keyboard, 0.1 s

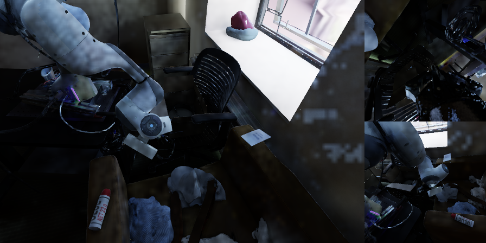R -162 671 664, -18 73 66, -83 -47 29, 7. Camera 868, 0 68 73, 100 0 0

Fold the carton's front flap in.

> d2 f14 w23 i2 e1 j1 x6
